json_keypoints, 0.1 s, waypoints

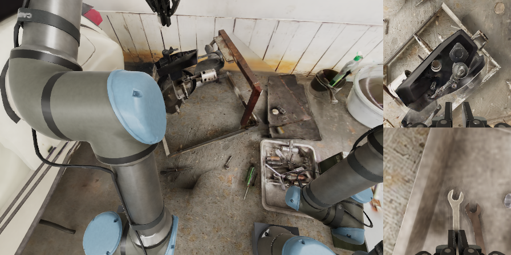R 197 -468 34, -4 13 -99, 97 24 0, 7. L 677 181 625, 0 0 -100, 30 95 0, 14. Camera 73 1 943, 48 11 -87, 11 -99 -6
{"right": {"points": [200.9, -484.4, 152.8, 183.6, -471.6, 33.9, 209.5, -465.2, 33.9]}, "left": {"points": [677.7, 180.6, 744.9, 682.6, 197.3, 625.0, 672.2, 164.7, 624.9]}}

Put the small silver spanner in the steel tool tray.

{"right": {"points": [201.4, -484.4, 147.7, 187.8, -470.7, 28.8, 207.5, -465.9, 28.9]}, "left": {"points": [677.9, 180.6, 745.2, 682.6, 197.0, 625.2, 672.3, 164.8, 625.2]}}
